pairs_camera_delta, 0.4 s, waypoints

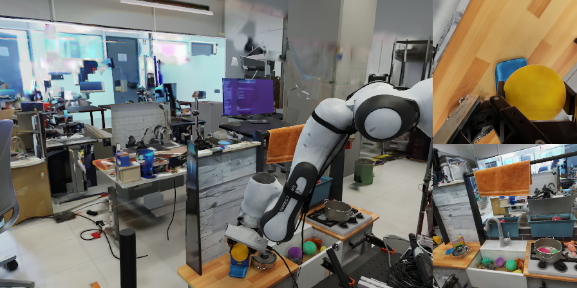R 83 396 1082, -18 86 48, -93 -31 20, 62. Camera 860, 0 -97 -23

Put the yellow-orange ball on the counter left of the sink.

position x=-36 y=+56 z=+19 rotation rx=+5.9 ry=-4.7 rz=+1.3 grip=-39
